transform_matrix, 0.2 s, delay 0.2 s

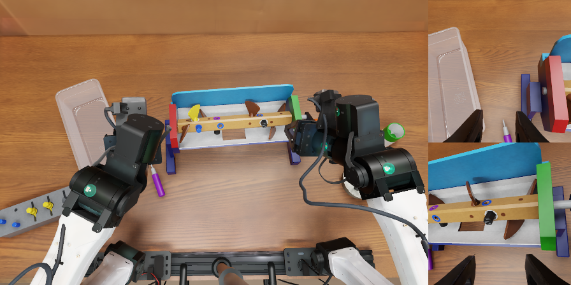R 282 -153 275, 57 34 -75, 10 -93 -35, 42. L 275 197 299, 71 15 -69, 9 -99 -12, 26. Camera 29 40 917, 33 -1 -94, -2 -100 1
right matrix: 0.818 0.098 0.566 0.282 -0.122 -0.933 0.338 -0.153 0.562 -0.345 -0.752 0.275; gripper: 0.042
left matrix: 0.698 0.091 0.711 0.275 -0.020 -0.989 0.146 0.197 0.716 -0.116 -0.688 0.299; gripper: 0.026

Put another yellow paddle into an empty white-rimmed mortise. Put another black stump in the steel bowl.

right matrix: 0.618 0.339 0.710 0.281 0.432 -0.900 0.054 -0.118 0.657 0.273 -0.703 0.229; gripper: 0.035
left matrix: 0.736 0.130 0.665 0.251 0.043 -0.988 0.146 0.285 0.676 -0.079 -0.733 0.309
